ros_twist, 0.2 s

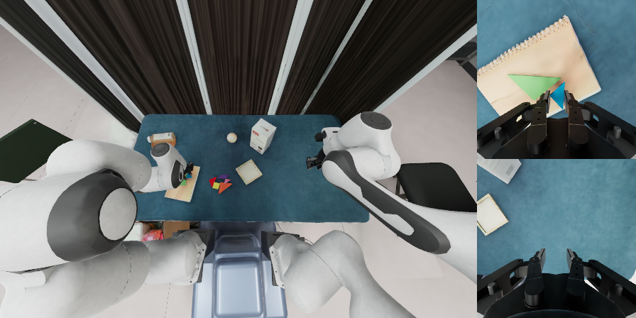R 358 -336 244, 0 0 -100, 6 -100 0, 36. L 354 298 49, 0 -1 -100, 80 -60 0, 23. Camera 104 2 879, 40 1 -92, 3 -100 0

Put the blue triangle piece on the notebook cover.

right_twist: {linear: {x: 0.000, y: 0.000, z: 0.000}, angular: {x: 0.00, y: 0.00, z: 0.00}}
right_gripper: {position: 0.036}
left_twist: {linear: {x: -0.002, y: 0.000, z: -0.002}, angular: {x: 0.00, y: 0.00, z: 0.00}}
left_gripper: {position: 0.000}
